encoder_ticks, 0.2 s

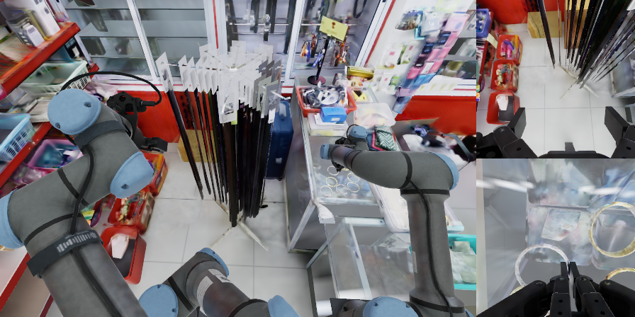R joints -91 -153 -69 -48 90 -7, 768 -459 33, 1 0 -100, 8 -100 0, 5. L joints -45 -53 -110 -84 71 41, 372 370 632, 49 3 -87, -1 -100 -4, 87. Camera -64 76 1142, 63 4 -78, 5 -100 -1
1008,303,1268,1505,3074,1968,5,1533,1442,798,1096,2857,2517,87

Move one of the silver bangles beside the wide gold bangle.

1008,300,1269,1505,3075,1968,0,1533,1442,798,1096,2857,2517,88
